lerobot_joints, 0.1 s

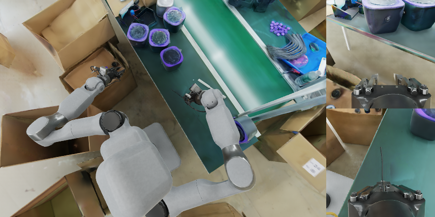R joints -132 -83 95 84 68 -27 -47, 400 199 98, -17 42 -89, 93 37 0, 2. L joints 144 -69 -89 -123 -72 19 -2, 156 620 22, 66 41 -63, 54 -84 3, 36. Camera 134 -4 1133, 11 19 -97, 87 -50 0
{"right_j1.pos": -131.8, "right_j2.pos": -83.1, "right_j3.pos": 94.9, "right_j4.pos": 83.6, "right_j5.pos": 68.3, "right_j6.pos": -27.1, "right_j7.pos": -46.8, "right_grip.pos": 3, "left_j1.pos": 144.3, "left_j2.pos": -69.1, "left_j3.pos": -88.6, "left_j4.pos": -123.4, "left_j5.pos": -71.7, "left_j6.pos": 19.2, "left_j7.pos": -2.0, "left_grip.pos": 41}

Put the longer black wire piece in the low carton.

{"right_j1.pos": -131.7, "right_j2.pos": -83.1, "right_j3.pos": 94.9, "right_j4.pos": 83.5, "right_j5.pos": 68.2, "right_j6.pos": -27.1, "right_j7.pos": -46.8, "right_grip.pos": 0, "left_j1.pos": 148.9, "left_j2.pos": -67.3, "left_j3.pos": -93.6, "left_j4.pos": -126.4, "left_j5.pos": -69.4, "left_j6.pos": 18.6, "left_j7.pos": 7.8, "left_grip.pos": 42}
